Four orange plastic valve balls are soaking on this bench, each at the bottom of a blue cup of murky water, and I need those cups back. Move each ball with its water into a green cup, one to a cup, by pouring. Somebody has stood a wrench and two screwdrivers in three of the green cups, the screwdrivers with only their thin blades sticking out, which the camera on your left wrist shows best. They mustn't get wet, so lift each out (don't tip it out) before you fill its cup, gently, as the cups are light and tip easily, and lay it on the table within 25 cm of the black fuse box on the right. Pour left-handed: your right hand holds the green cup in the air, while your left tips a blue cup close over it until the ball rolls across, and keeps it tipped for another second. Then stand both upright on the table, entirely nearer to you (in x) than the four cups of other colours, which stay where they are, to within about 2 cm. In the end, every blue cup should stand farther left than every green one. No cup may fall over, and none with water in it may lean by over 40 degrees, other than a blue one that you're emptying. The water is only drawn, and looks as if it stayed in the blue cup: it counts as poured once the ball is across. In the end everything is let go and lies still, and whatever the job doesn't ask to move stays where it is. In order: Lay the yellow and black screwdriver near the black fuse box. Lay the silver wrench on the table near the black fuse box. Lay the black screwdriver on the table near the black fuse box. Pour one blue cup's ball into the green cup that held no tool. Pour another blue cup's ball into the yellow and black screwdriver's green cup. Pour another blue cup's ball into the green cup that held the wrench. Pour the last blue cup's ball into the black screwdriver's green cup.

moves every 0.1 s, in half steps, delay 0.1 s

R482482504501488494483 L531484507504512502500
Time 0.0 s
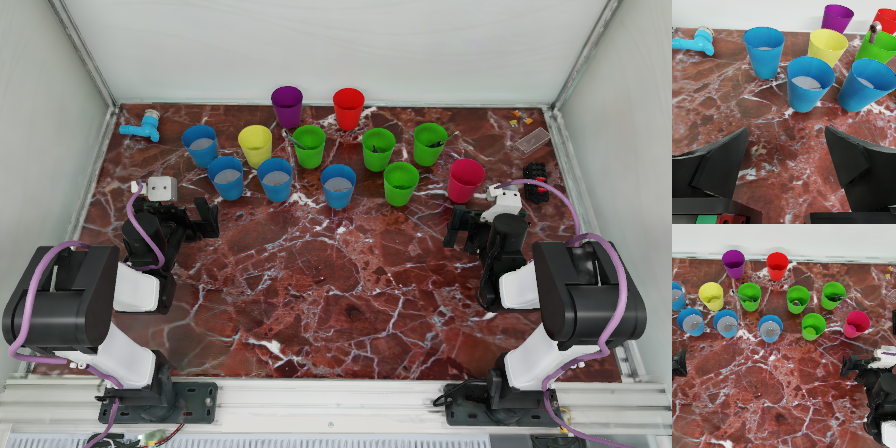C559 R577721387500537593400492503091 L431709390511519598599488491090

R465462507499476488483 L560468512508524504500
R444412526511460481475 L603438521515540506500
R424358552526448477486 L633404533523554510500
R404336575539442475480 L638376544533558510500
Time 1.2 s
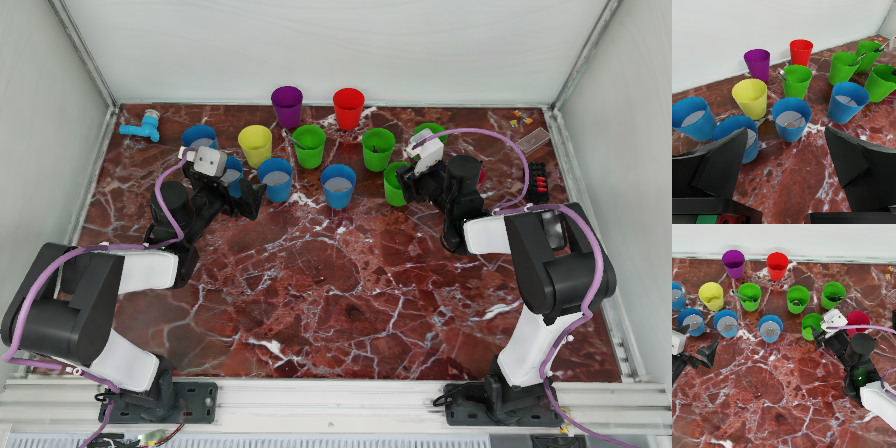C559 R539704411451522584419523447045 L460693397546508588589496454090

R452456533525482496500 L515468509510508503500
R472452517520490500500 L512472509508506501500
R478452514518492501500 L510482503506504501500
R478454514517492502500 L506492498
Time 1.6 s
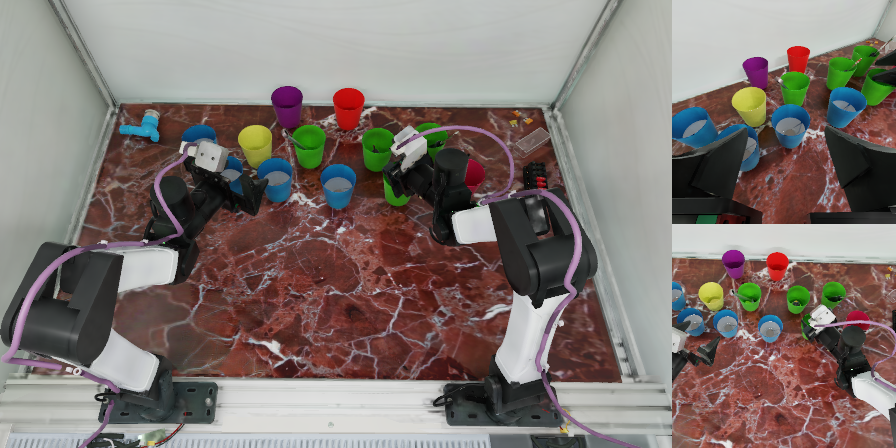C559 R533705415446520581424528442045 L461689398549505587587498451090

R478454514517492502500 L503496498
R481458512515494503500
R488474507510496503500
R494490502
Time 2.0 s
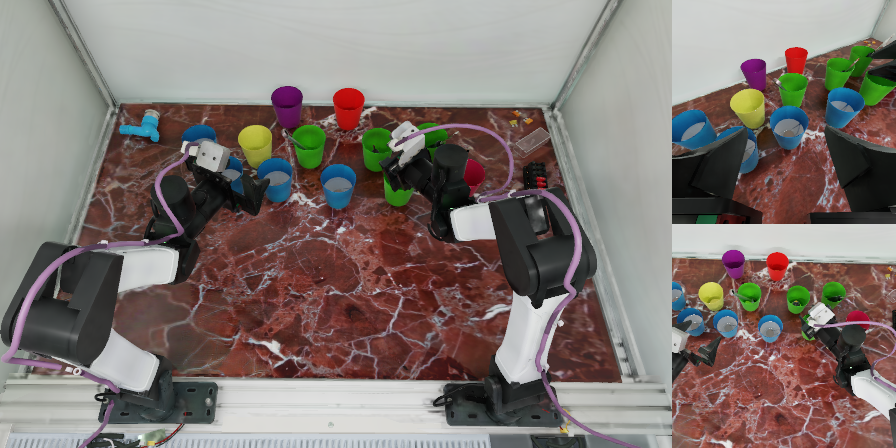C559 R531700417443515581425532441045 L462689398550505587587499450090

hold
hold
hold
hold
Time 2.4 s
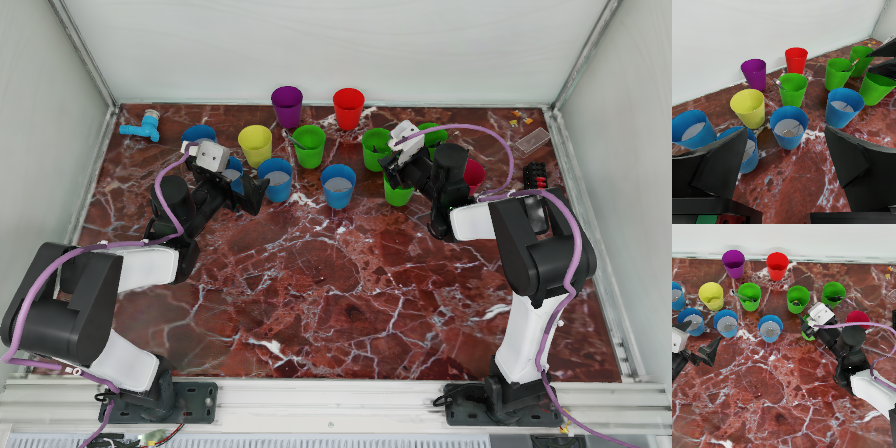C559 R530699417442513581426532441045 L462689398550505587587499450090

hold
hold
hold
R494506512
R486508521
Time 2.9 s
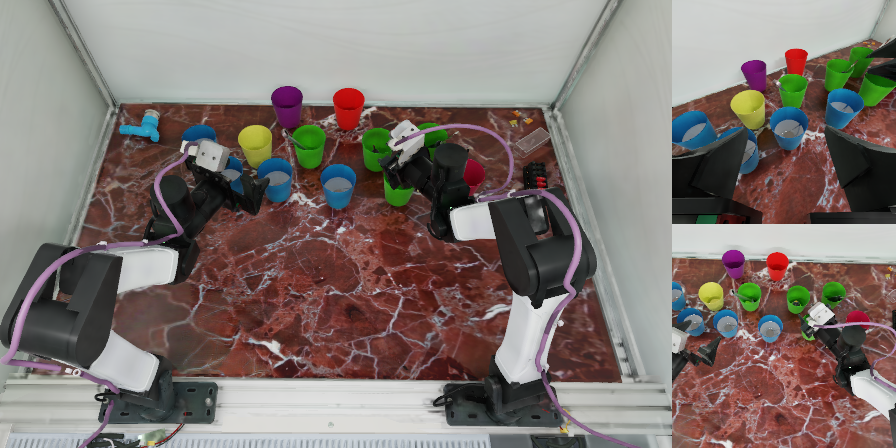C559 R530698417442513581426532441045 L462688398550504587587499450090

R479514534500498500500
R474524538
R477526536497498500500
R479522532
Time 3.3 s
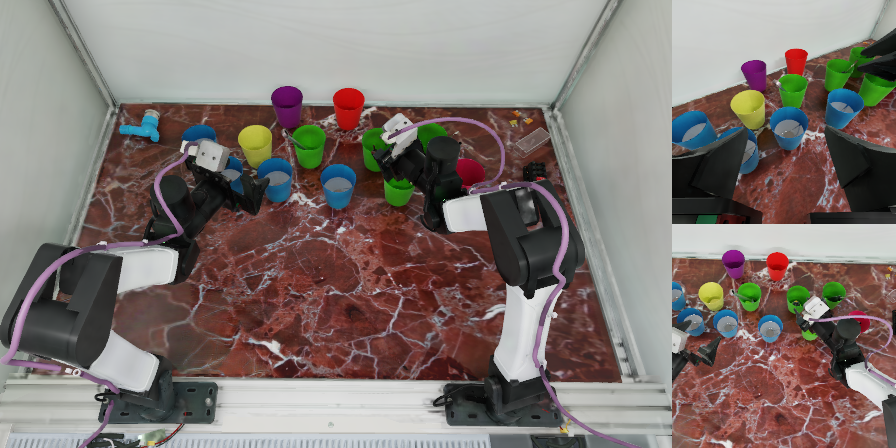C559 R527699422441511580426533441045 L462688398550504587587499450090

R484516522
R488514517499500498500
R495516509
R501518504
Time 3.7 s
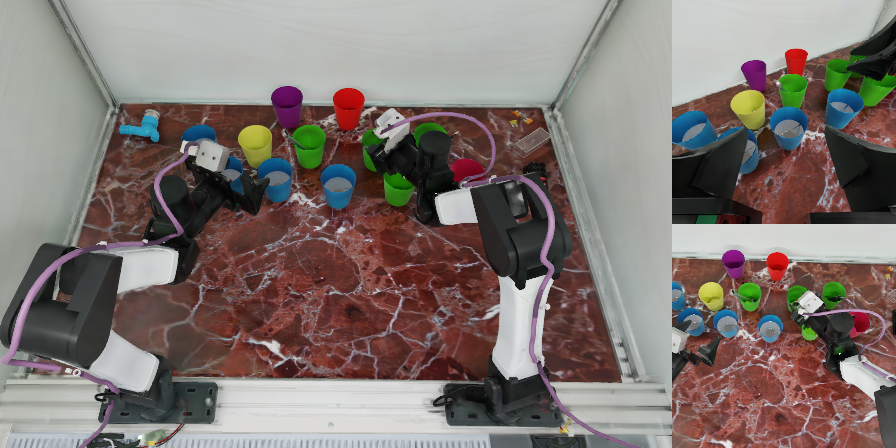C559 R524699426440510579427533440045 L462688398550504587587499450090

R503516500
R503514500
R503514500497502500460
R503514500496502498460
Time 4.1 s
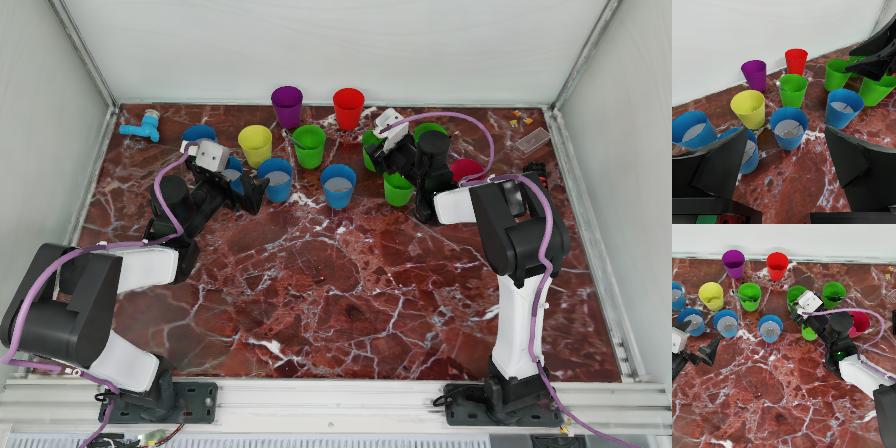C559 R523700427440510579427533440039 L462688398550504587587499450090

R503514500497502500469
R503510500
R503508500
R503508500
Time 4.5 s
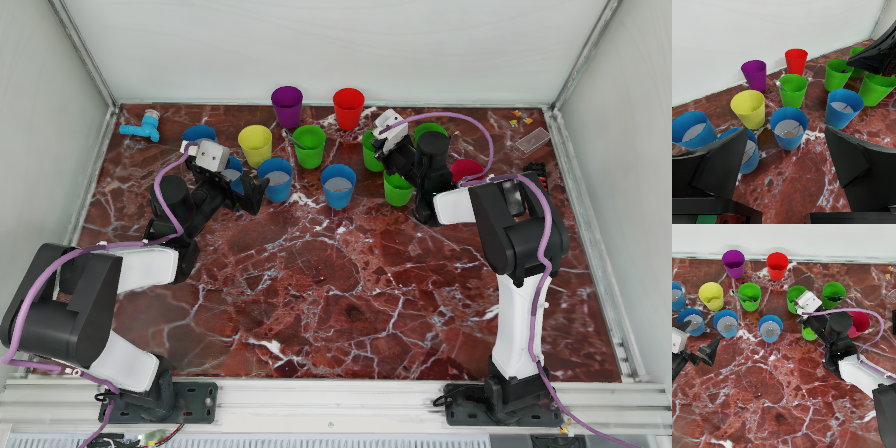C559 R523701427440511579427533440003 L462688398550504587587499450090

R503508500
R504498499
R504490499500500500499
R506472495504500502499
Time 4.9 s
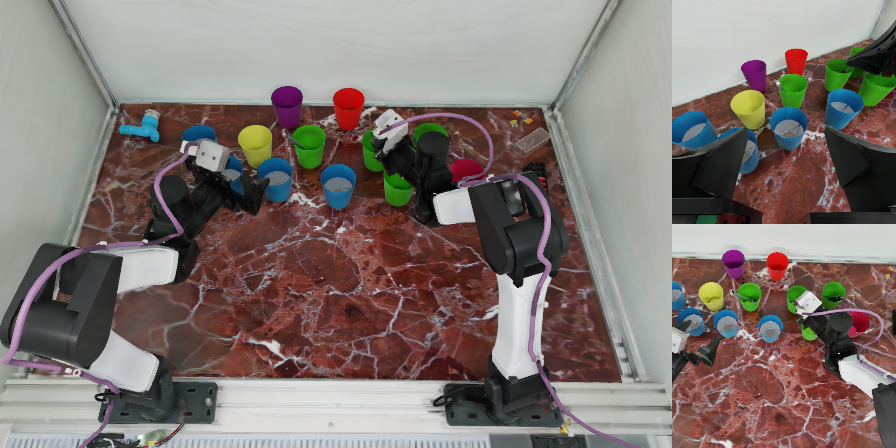C559 R523701427440510579427533440003 L462688398550504587587499450090

R507454492507502502499
R507428487511500504499
R510402480516500505499
R512376473523500507499
R511356466527500509499
R511366466527500509499
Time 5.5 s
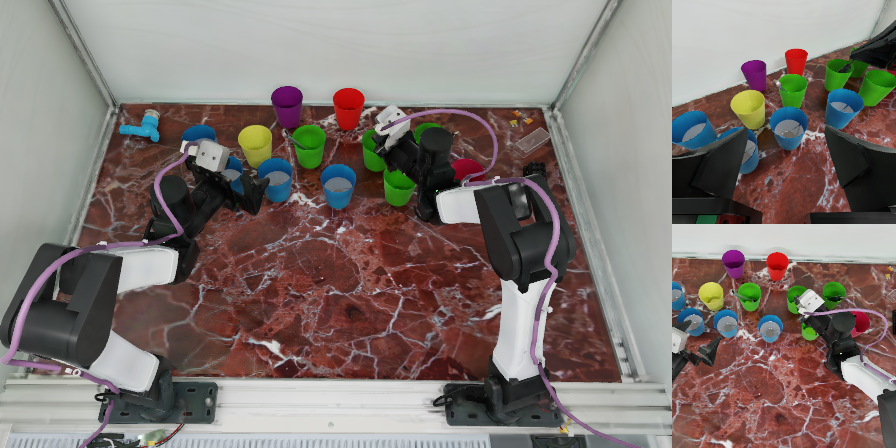C559 R523694426440507579427534441003 L462688398550504587587499450090

R510382467523500507499
R509418473516500505499
R508446478511500504499
R506464482507500502499
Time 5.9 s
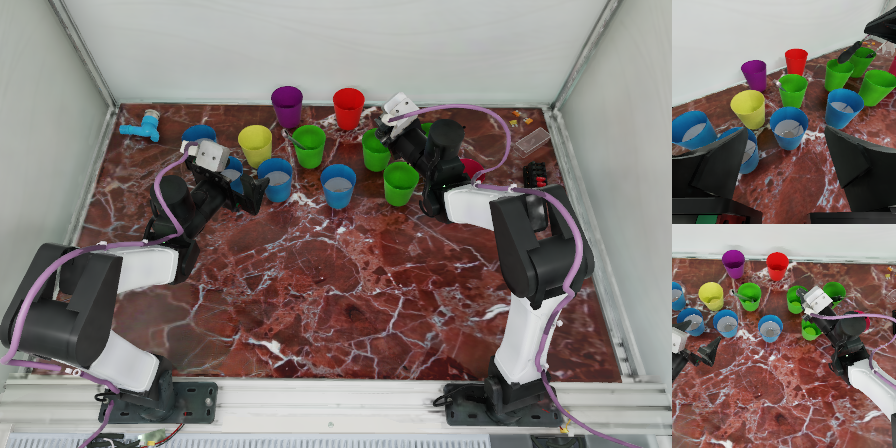C559 R524681424439498580426537444003 L462688398550504587587499450090

R506470482507500502499
R506468482507500502499
R506468482507500502499
R505466486507500502499
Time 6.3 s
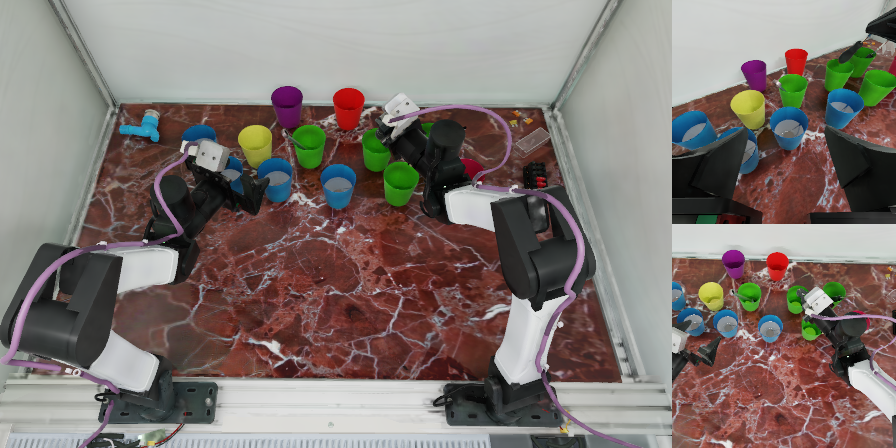C559 R524681423439499580426537444003 L462688398550504587587499450090

R503468490507500502499
R502480496
hold
R500508500
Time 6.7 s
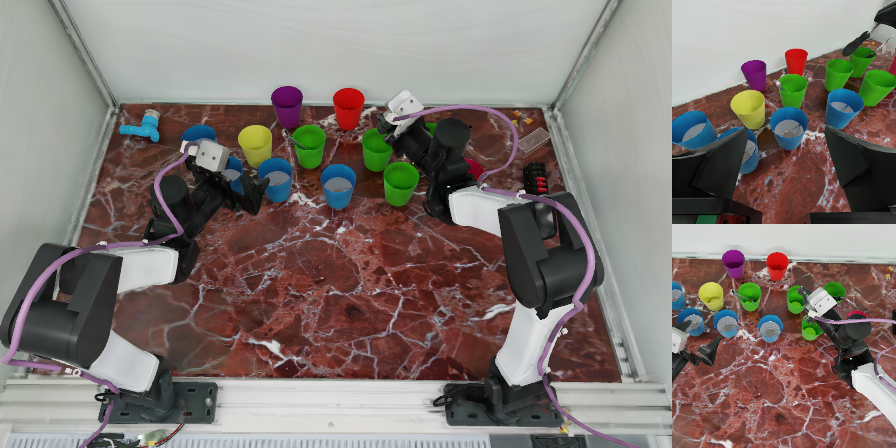C559 R525675421440495579425538446003 L462688398550504587587499450090

R500508500
R500506503
R500504503
hold
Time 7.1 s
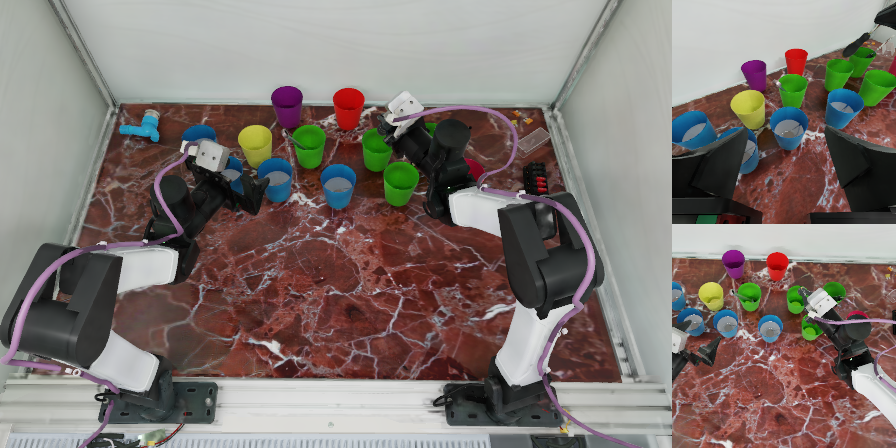C559 R525676421440496580425538445003 L462688398550504587587499450090

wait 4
R500504503
R500504503
R500504503
R514522489484498490499
R529538475470496478499
R549530459460496468499
R567504443458494462499
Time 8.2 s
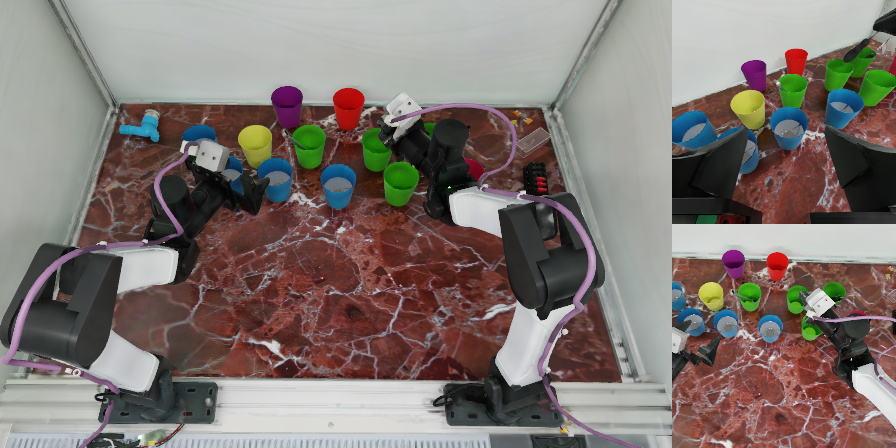C559 R526680420439504579427537442003 L462688398550504587587499450090

R579470436462492461499
R581454434465490461499
R577458430464488460499
R577476420460486458499
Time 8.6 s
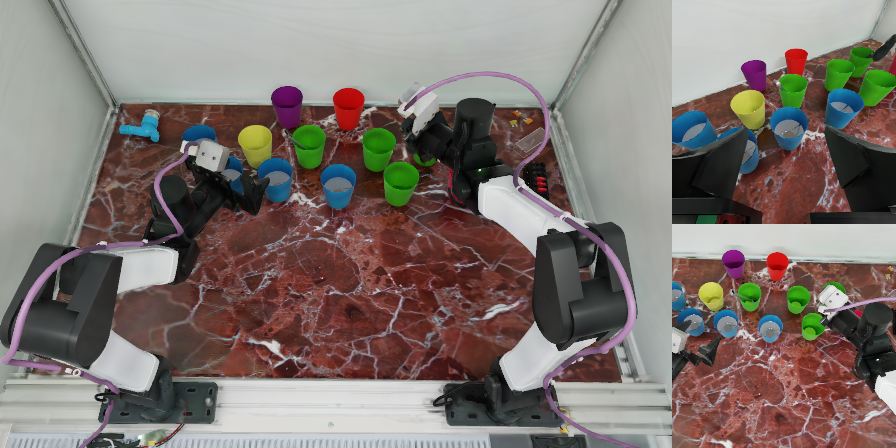C559 R537676414442526577434540436003 L462688398550504587587499450090

R584492409454484454499
R591500399452482454499
R598500395450484453499
R602498390452484454499
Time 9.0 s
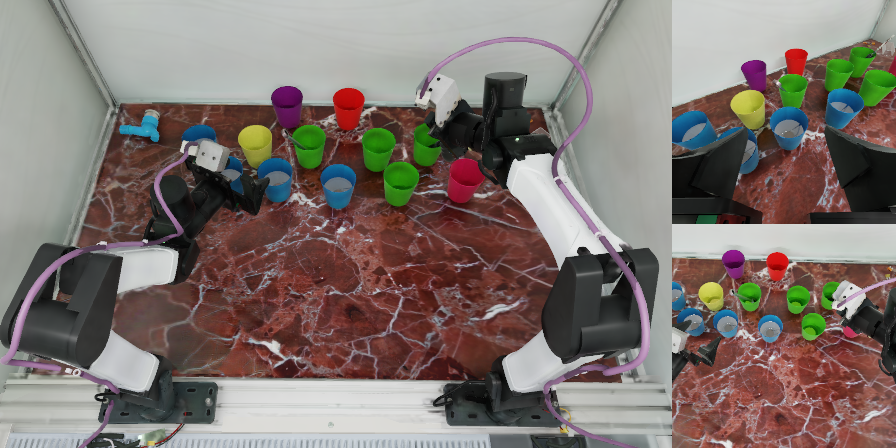C559 R550671406448550569444541428003 L462688398550504587587499450090

R603500394453484450499
R605510403455488449499
R602550420450492443499
R599588435446494438499
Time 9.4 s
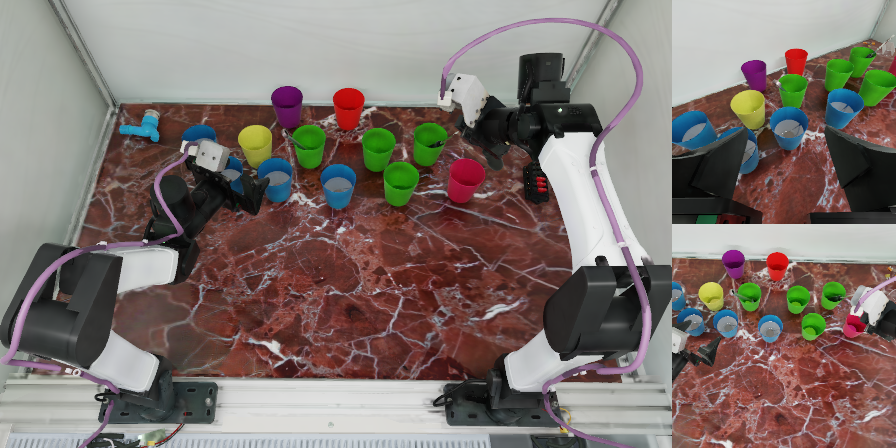C559 R565667397459569559457542420003 L462688398550504587587499450090

R591632441440496433499
R587648442439498431499
R583654438437496430499
R577664430432496429499
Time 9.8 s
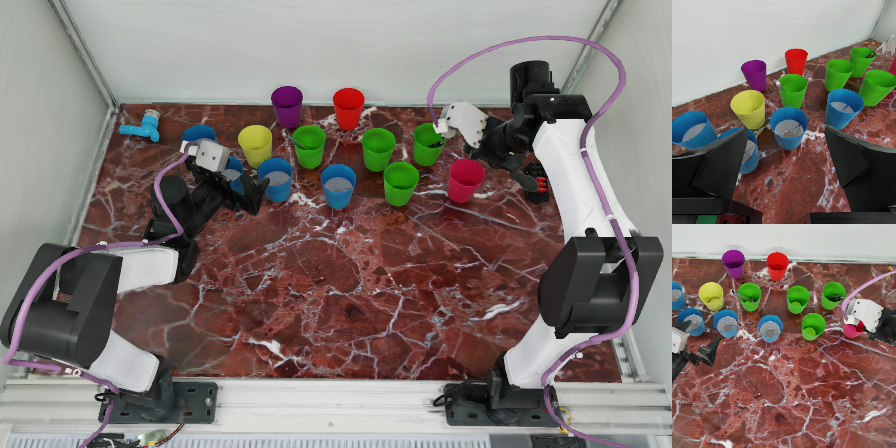C559 R577680394480588544467536413003 L462688398550504587587499450090

R570666430430494430499
R568662434434494432499
R558648442444494442499
R549634452456494453499
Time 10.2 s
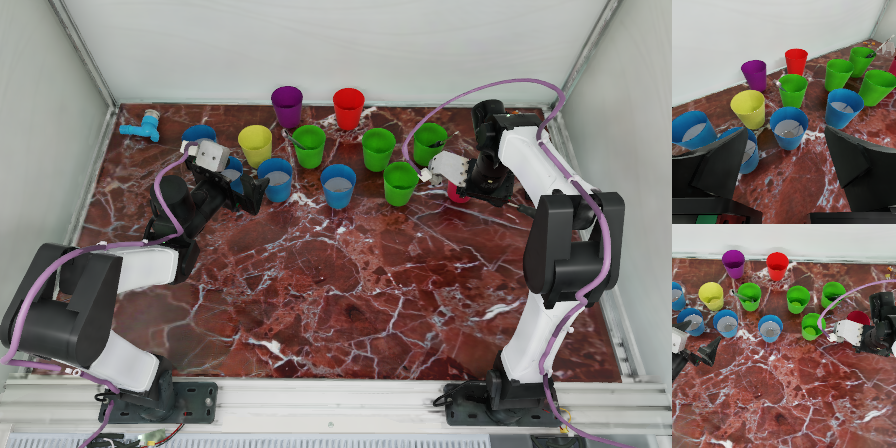C559 R586709387511599513478515404003 L462688398550504587587499450090

R533606461468494469499
R523586467477496480499
R517558466482496486499
R513540465481496489499
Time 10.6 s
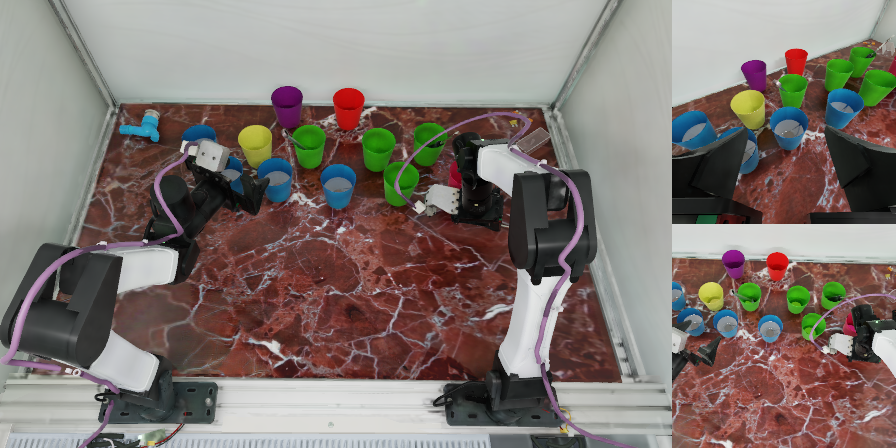C559 R590727385524597502481507402003 L462688398550504587587499450090

R510524461481498492499
R509514463481498492499
R508508458479498493499
R507508457479498493499
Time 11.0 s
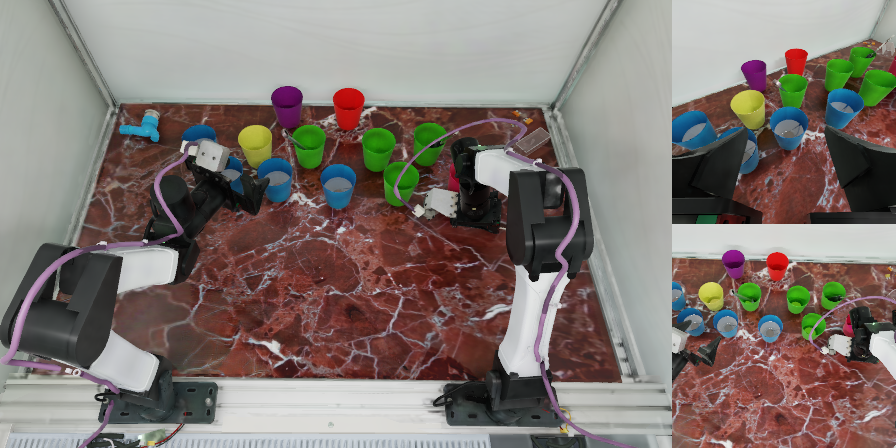C559 R590730386525597503481508402003 L462688398550504587587499450090

R508508455479498493499
R508508455479498493499
R507506457479498493522
R504504464482498496522
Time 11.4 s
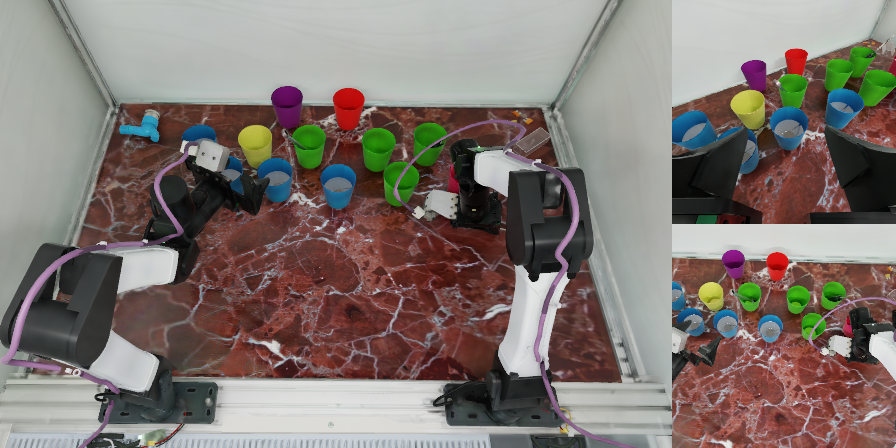C559 R590730385527596502481507402004 L462688398550504587587499450090

R502502470486498498519
R501502479490498500500
R500500487493500501500
R499500496
